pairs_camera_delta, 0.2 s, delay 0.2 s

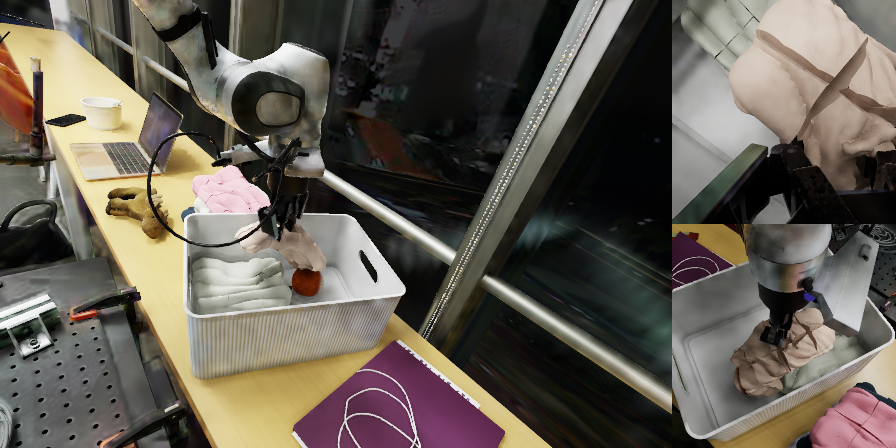R -111 30 675, -19 86 48, 40 -38 83, 38. Camera 548, 21 -84 -49

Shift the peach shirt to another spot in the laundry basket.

position x=+54 y=+21 z=-44 rotation rx=-8.1 ry=+3.4 rz=-0.9 grip=-38
